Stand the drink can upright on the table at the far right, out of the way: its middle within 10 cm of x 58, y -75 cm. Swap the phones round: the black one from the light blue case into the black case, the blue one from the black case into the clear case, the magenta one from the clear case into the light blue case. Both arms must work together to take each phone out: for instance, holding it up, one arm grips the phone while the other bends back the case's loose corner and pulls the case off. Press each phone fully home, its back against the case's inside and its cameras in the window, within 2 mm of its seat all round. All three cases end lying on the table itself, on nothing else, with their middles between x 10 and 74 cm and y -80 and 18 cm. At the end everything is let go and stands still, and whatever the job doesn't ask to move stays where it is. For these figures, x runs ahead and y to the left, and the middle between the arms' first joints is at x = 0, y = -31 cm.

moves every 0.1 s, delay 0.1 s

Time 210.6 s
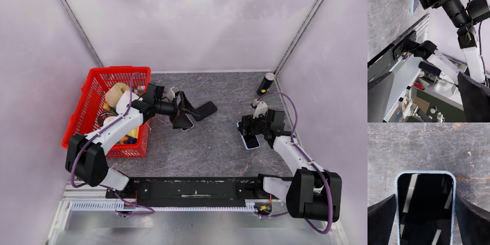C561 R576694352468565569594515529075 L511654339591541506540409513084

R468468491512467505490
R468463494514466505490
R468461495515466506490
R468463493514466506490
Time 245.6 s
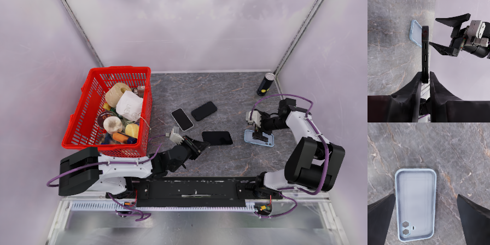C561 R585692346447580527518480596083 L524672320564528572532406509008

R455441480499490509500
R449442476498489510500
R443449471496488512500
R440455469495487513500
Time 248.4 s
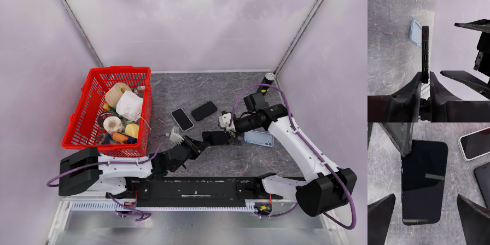C561 R538667328422563499484482597083 L524672320564528572532406509008

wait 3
R498509500496499498500
R496516500493498497500
R495519501492498497500
R496520502491499497500
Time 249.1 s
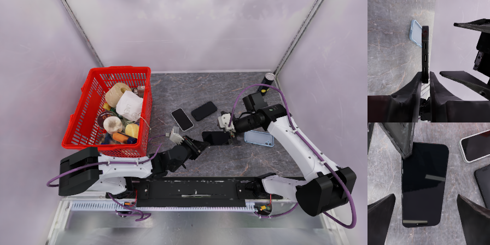C561 R537668328422563497482483597083 L524672320564528572532406509008

R497517502492500497500
R497514501492500497500
R497513501492500497500
R497513501492500497500
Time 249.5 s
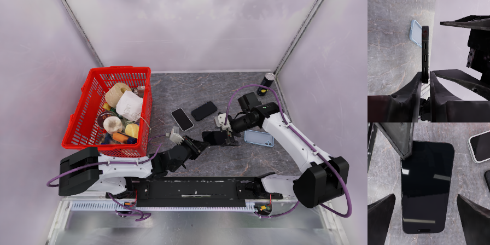C561 R536673328424564491481491598083 L524672320564528572532406509008

R497512502493500497500
R498509502494500497500
R498509502494501497500
R498509503494501497500
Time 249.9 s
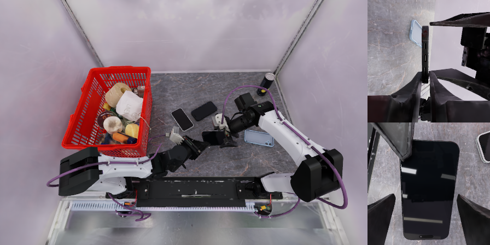C561 R535676327425565487481497598083 L524672320564528572532406509008

R498507503495501498500
R499505504497500498500
R499502504
R499501504
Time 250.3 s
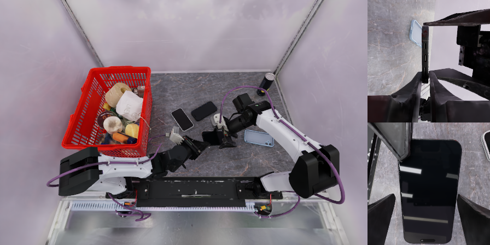C561 R535678327426565485481502598083 L524672320564528572532406509008

R499501504
R500501504
R500500504
R500498504
R500497503
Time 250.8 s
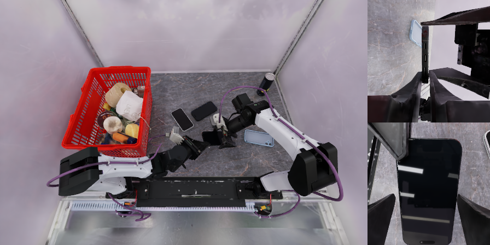C561 R535679327426565484481503598083 L524672320564528572532406509008

R501498501
hold
R502501499
R502501499
R502501499
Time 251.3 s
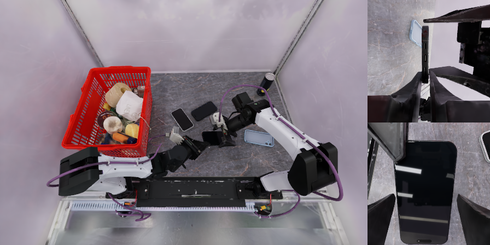C561 R534678328426565484481502598083 L524672320564528572532406509008

hold
hold
hold
hold
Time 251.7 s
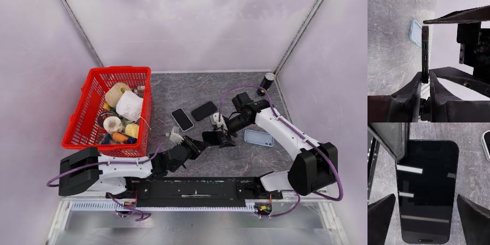C561 R535678328426565484481503598083 L524672320564528572532406509008

hold
hold
R500500500500500500460
R499500500500500500460
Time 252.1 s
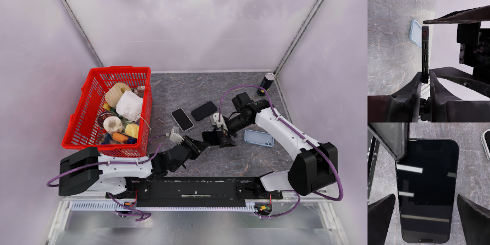C561 R535678328426566484481503598078 L524672320564528572532406509008

R499500500500500500460
R500500500500500500460
R500500500500500500460
R500500500500500500460
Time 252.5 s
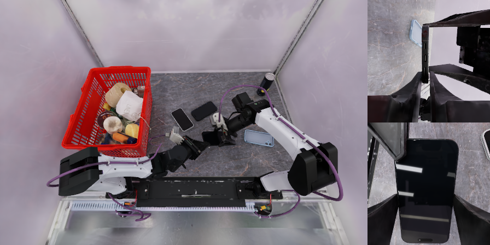C561 R535678328427566484481503598072 L524672320564528571532406509008

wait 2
L499500499501500500540
L498499499501500500540
L493501492500501500535
L486504485500503501500
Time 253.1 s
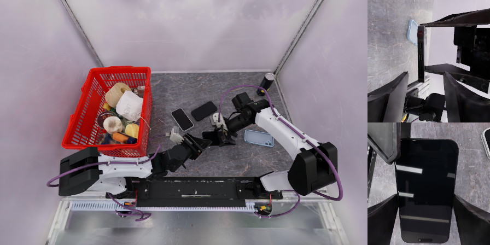C561 R535678328427567484481503598072 L524671320564527572530405508046

R506504502500501500490 L480503479501504500500
R514509505500503500490 L475507474501505500500
R508519508499509495490 L482512478501505502500
R500528510498515491490 L489514486500503504500
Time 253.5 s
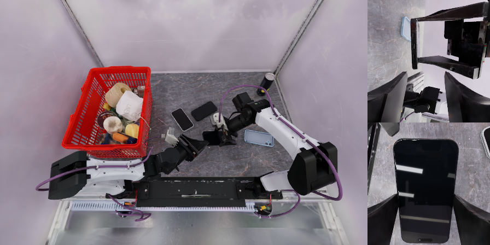C561 R536679329427567485482502598072 L520667316568522570525403506048

R490536510498520487490 L494516493500502505500
R484537515499523486490 L495519494500501506500
R483535521501527485490 L495519494500501506500
R483535526502530485490 L495519494500501507500
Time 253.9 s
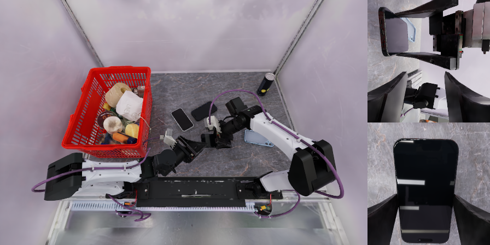C561 R534688329435576492495507600072 L519666315569520570523403505048

R484537526502531485490 L495517495500501506500
R486536525502530486490 L496512498500500505500
R492526522503524490490 L497509499500500504500
R496523520504519494490 L498506500
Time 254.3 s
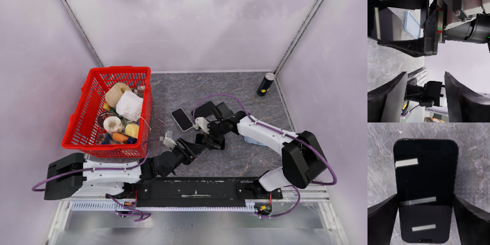C561 R528698333448585503517507598072 L518670314569523569527404505048

R498519516505514497490 L499503500
R498520514505511498490 L499502500
R499517510503508499490
R499515508503506500490
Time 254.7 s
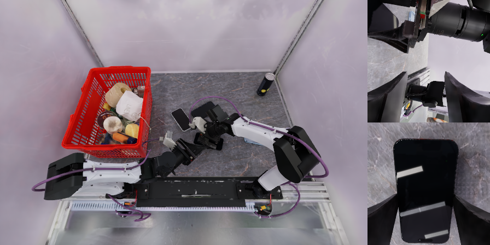C561 R528704336454588509529505596072 L518671314568524569529404505048

R500512507504505501490
R500512506504504501490
R500514505503503501490
R500514505503503501490
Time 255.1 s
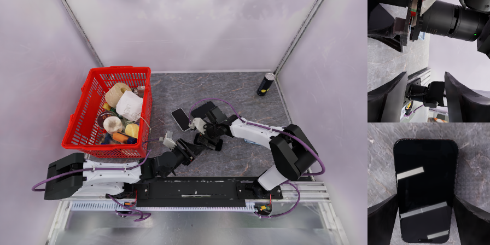C561 R528707336454588511531504595072 L518671314568525569529405505048

R500514505503502501490
R500511504503502501490
R500507505503502501490
R500505505504502501490
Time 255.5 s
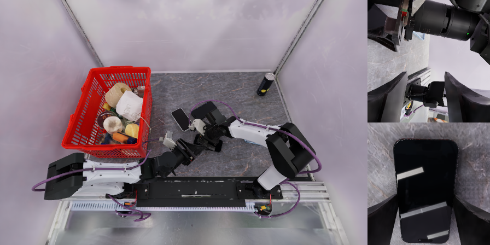C561 R528710336454588510531505595072 L518671314568525569529405505048

R500504505503502501490
R500504504503502501490
R501504504503502500490
R501503503503502500490
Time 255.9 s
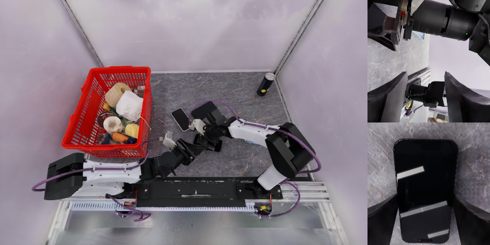C561 R527710337454588512531504595072 L518671314568525569529405505048

R501501503
hold
hold
hold
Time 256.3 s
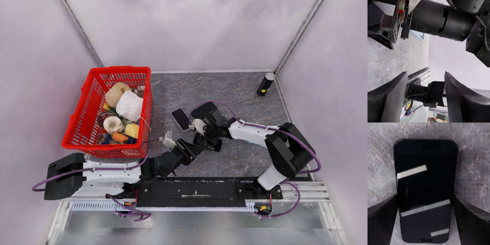C561 R527711338454587514532502595072 L518671314568525569529405505048

R501501498
R501501498
R501501498
R501501498
R501500498
R501500498
R501501498
R501501498499500500514
R501501498499500500513
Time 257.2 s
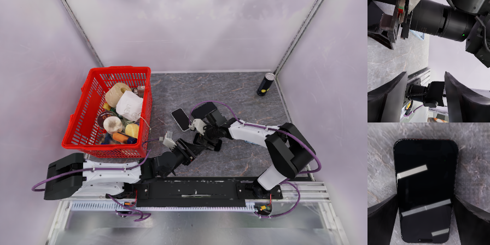C561 R527711338454587515533501594072 L518671314568525569529405505048

R501501498499500500513
R501501498
R501501498
R501501498
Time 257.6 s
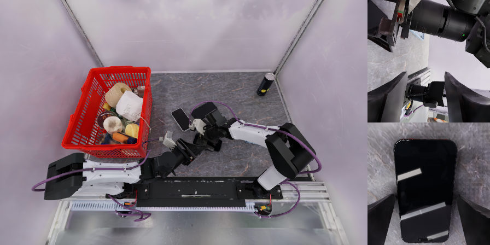C561 R527711338454587515533501594084 L518671314568525569529405505048

R501501498
R501501498
R501501498
R500495499500500501500
R500489500502500502500
R499483500504500503500
R497477502506499505500
R495467505509499507500
R493461507511499509500
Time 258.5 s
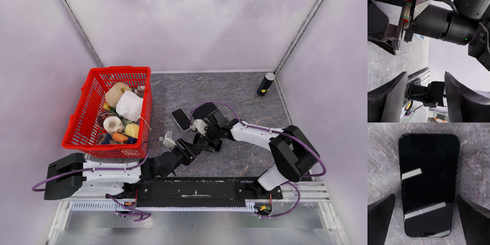C561 R528708337453587517533500594084 L518671314568525569529405505048

R486464518509504507500
R478470529507509506500
R474477535504511504500
R469478545504514504500
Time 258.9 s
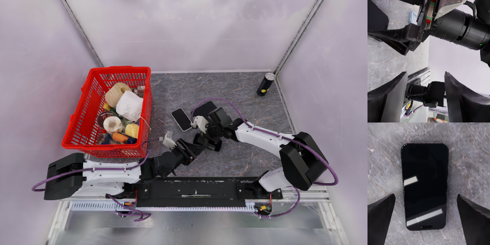C561 R526701339449583523536496593084 L518671314568525569529405505048

R468480548503516504500
R467481550503518503500
R466483550503519504500
R466484549503519504500
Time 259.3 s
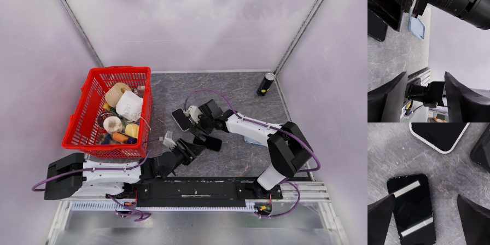C561 R517698350452582530548497588084 L518671314568525569529405505048

R467485548503520504500
R466487548503520505500
R465489548504521506500
R466490546504520506500
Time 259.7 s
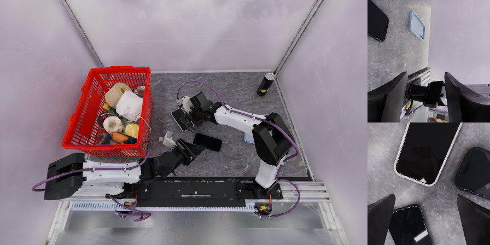C561 R508697362455581537562498579084 L518671314568525569529405505048

R465492546504521506500
R466492544505520507500
R469492541505519507500
R477492533504516506500
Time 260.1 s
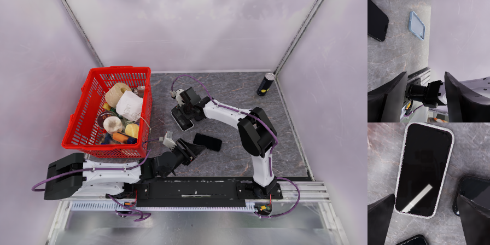C561 R498699372459580544574500567084 L518671314568525569529405505048

R480492530505514505500
R483492527505512504500
R484493525505510504500
R485494523504509504500
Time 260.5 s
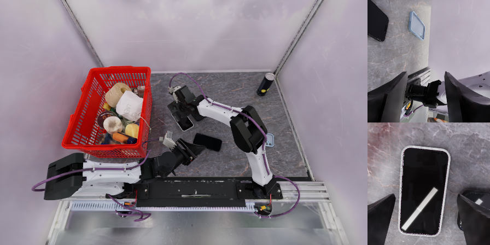C561 R494700377463579549581502559084 L518671314568525569529405505048

R487494521504508503500
R489494518504506503500
R491495516504504502500
R492497514504503501500
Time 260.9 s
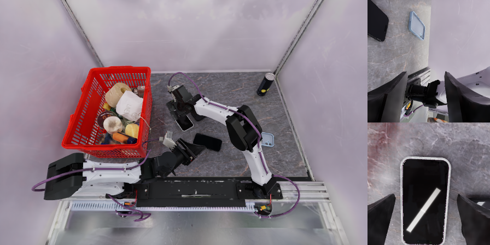C561 R492702380464579550584503555084 L518671314568525569529405505048

R493497514504503501500
R492495514505503502500
R493492514505503502500
R492489514505502502500
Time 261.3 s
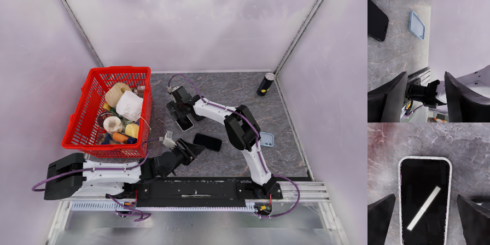C561 R492704380466580549584503554084 L518671314568525569529405505048

R492489514505502502500
R492489514505502502500
R492490514505502502500
R494491512505502502500
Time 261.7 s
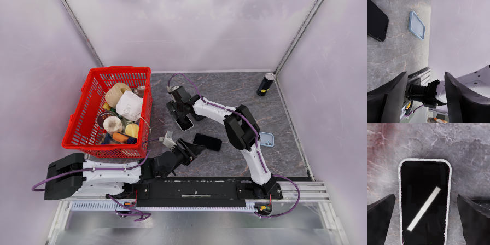C561 R491704381466579550584503554084 L518671314568524569529405505048

R496493508504501502500
R498496505503501501500
R497497504
R498497503
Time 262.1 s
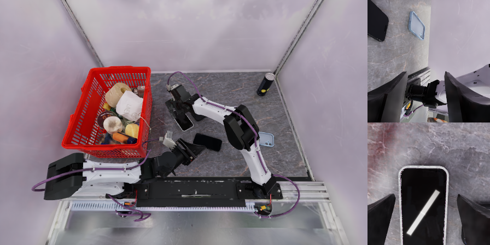C561 R491702383466578553585501552084 L518671314568524569529404505048

R498498502
R499499501
hold
hold
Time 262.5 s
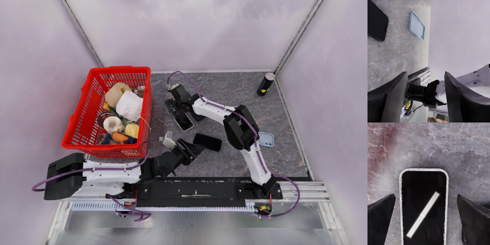C561 R490702383466577554585501552084 L518671314568524569529404505048

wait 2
R500503498
R499506497498499499500
R499509495
R499512494497499499500
R499510495
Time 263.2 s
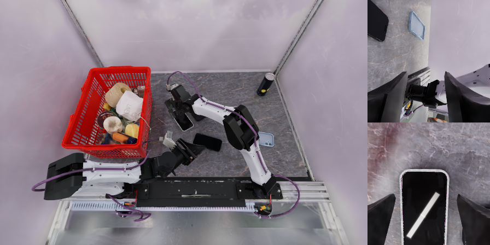C561 R490702383465577554585501552084 L518671314568524569529404505048

R499511496497499499500
R500513496497499498500
R500513497497499498500
R499509497
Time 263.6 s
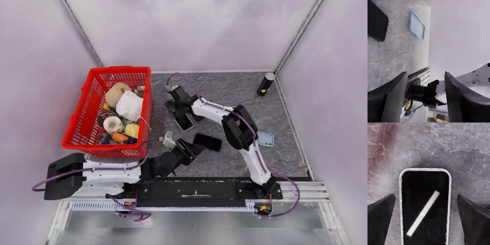C561 R490705383466578553585501552084 L518671314568524569529404505048

R499504498
R499500498
R499499498
R499500497
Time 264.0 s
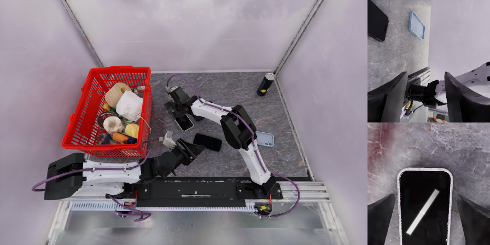C561 R490706383467579552585501552084 L518671314568524569529404505048

R499500497
R500501497
R501502497
R502503497
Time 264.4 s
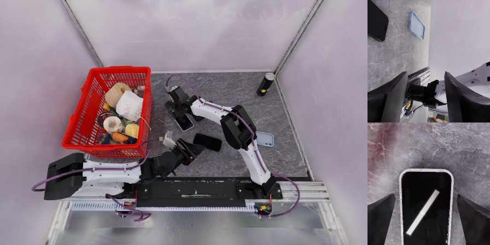C561 R489706383467578552585501553084 L518671314568524569529404505048

R501502498
hold
hold
hold
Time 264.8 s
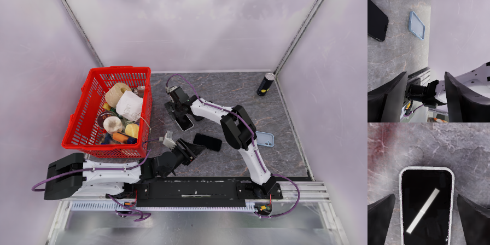C561 R489706382467579551585501553084 L518671314568524569529404505048

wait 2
R501504500
R501507499
R501510499499500499500
R501513499
R501513499
R500512500
R499510501500500499500
